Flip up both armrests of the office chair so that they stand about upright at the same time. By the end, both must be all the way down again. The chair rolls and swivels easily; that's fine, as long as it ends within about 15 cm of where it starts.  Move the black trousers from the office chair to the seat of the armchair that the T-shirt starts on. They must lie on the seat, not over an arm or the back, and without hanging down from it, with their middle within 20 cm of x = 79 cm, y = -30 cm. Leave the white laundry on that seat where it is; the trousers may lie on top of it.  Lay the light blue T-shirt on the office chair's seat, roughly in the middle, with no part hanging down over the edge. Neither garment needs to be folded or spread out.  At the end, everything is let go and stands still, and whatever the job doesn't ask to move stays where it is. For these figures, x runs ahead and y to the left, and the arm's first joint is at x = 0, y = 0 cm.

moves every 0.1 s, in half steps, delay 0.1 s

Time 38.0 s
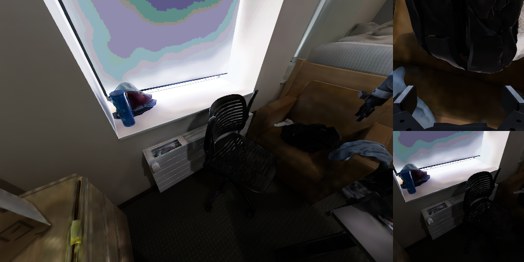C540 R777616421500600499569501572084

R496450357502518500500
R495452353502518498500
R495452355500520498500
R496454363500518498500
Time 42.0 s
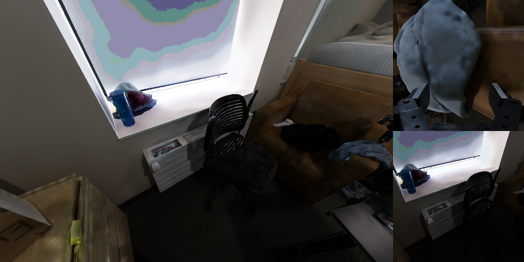C540 R796637386436564458554577535060

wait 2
R500504500
R500506500
R500506500
R500506500
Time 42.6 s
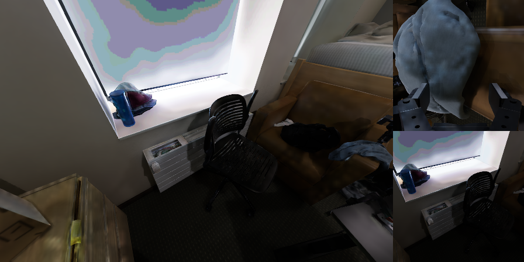C540 R796638386436564458554577535060

R500506500
R500506500
R500506500
R500508500
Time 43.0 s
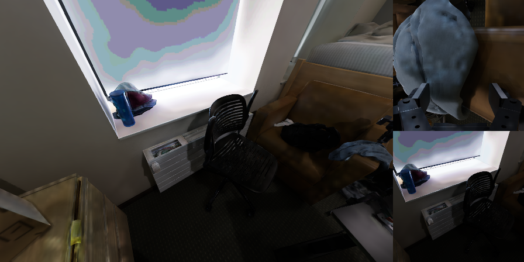C540 R796638386436564458554577535060

R500506500
R500506502
R500504502
R500506500
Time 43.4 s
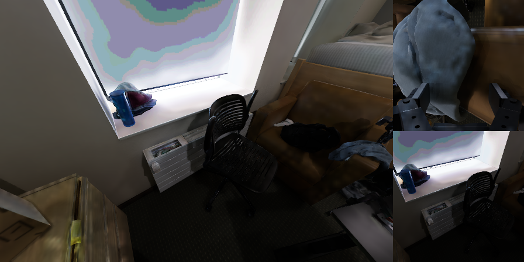C540 R796640386436564458554577535060

R500506500
R500506500
R500506500
R502506500
